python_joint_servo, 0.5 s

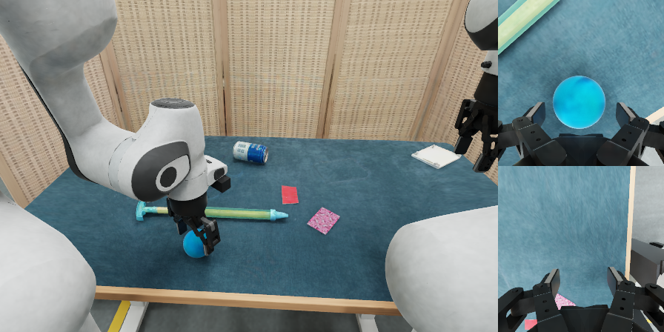R joints 5 -38 -31 -153 -21 118 36, 317 -416 264, 0 0 -100, -100 2 0, 56. L joints -28 -7 7 -173 5 168 -32, 280 132 50, 1 0 -100, -63 -78 -1, 85. Camera -156 -5 542, 84 3 -55, 3 -100 0
right.servo_j([0.079, -0.659, -0.536, -2.670, -0.359, 2.053, 0.624])
right.gripper.move(0.056)
left.servo_j([-0.494, -0.116, 0.119, -3.027, 0.087, 2.924, -0.560])
left.gripper.move(0.085)

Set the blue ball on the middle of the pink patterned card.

left.servo_j([-0.509, -0.044, 0.121, -2.991, 0.037, 2.948, -0.534])
